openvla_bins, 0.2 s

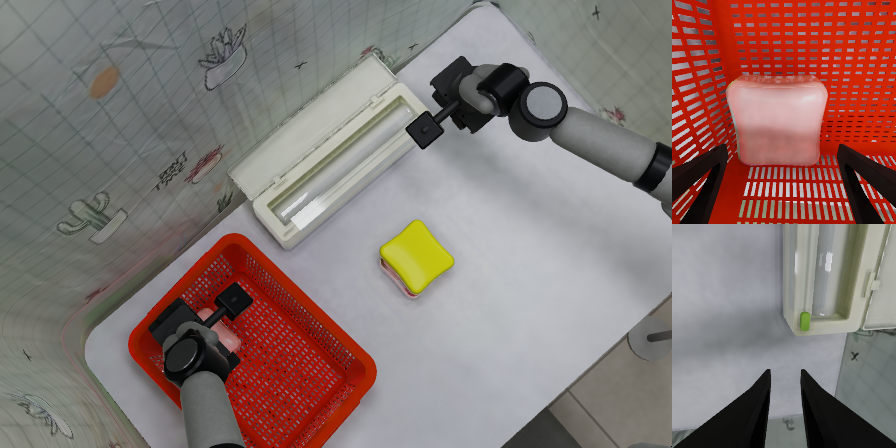R 185 -184 1170, -12 10 99, -64 -76 0, 24. L -214 193 1157, -1 20 98, 71 69 -13, 89. Camera 1245, 0 -23 -97

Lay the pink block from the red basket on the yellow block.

128 128 128 128 128 128 69 128 128 128 128 128 128 255
